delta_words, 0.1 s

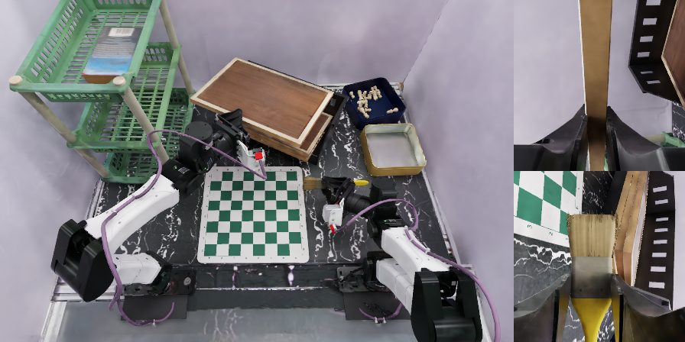R 192 842 436, -83 28 48, -3 -89 46, 37. L -55 641 541, 66 15 74, -7 99 -14, 14. Camera 948, -1 86 50, 100 2 0

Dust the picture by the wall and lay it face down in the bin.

R right 1 up 4 near 2 tipnear 7 cw 5 tipleft 6 close 37 L right 3 down 25 away 15 tipaway 3 tipright 2 close 14
